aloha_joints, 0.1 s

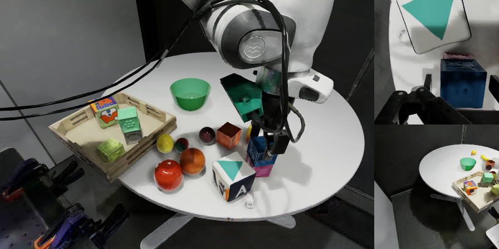R joints -10 44 -25 -94 22 133 0, 582 -350 102, -2 0 -100, 68 74 -1, 76. Camera 190 -448 487, 58 50 -65, 63 -77 -3
[-0.171, 0.769, -0.428, -1.639, 0.377, 2.313, 0.004, 0.86]

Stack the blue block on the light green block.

[-0.192, 0.804, -0.412, -1.604, 0.397, 2.328, -0.010, 0.86]
